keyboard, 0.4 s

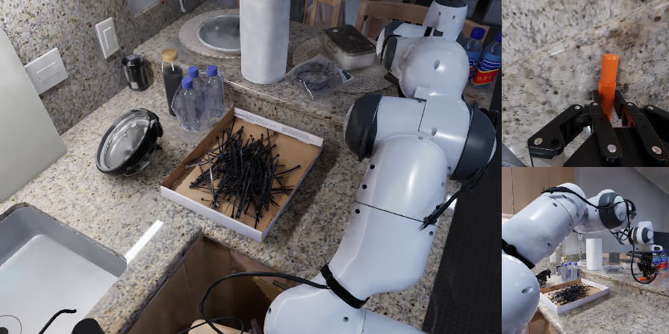R 461 735 933, 4 100 9, -63 -5 77, 23. Camera 871, 0 71 70, 100 0 0

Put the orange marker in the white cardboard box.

> a9 r21 s1 x23
